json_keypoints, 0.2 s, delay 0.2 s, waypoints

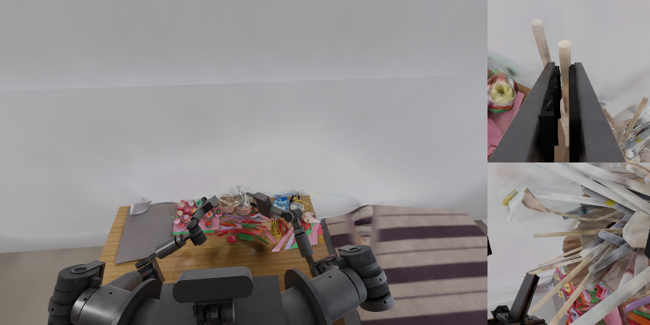R 575 -141 152, 65 66 -37, -25 -27 -93, 90. L 594 100 157, 82 -29 -50, 14 -74 66, 5. Camera -100 -58 1285, 66 -4 -75, -7 -100 0
{"right": {"points": [496.9, -221.1, 197.1, 588.6, -126.4, 203.5, 560.6, -156.4, 101.3]}, "left": {"points": [496.0, 135.0, 216.3, 595.9, 91.1, 164.7, 592.5, 109.3, 148.6]}}

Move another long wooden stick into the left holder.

{"right": {"points": [497.0, -220.2, 198.8, 589.4, -125.9, 203.4, 560.0, -156.8, 101.5]}, "left": {"points": [495.3, 132.4, 207.5, 594.9, 89.7, 154.7, 591.9, 105.5, 140.7]}}
